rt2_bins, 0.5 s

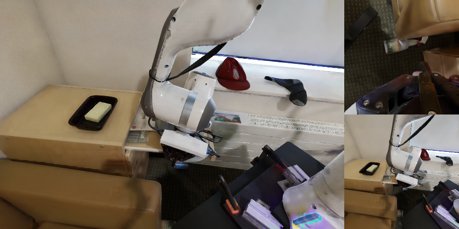R 355 185 -17, -6 25 -97, 76 64 12, 1. Camera 76 408 525, 62 -44 -65, -54 -84 6

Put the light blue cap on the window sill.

0 148 131 130 128 128 128 255
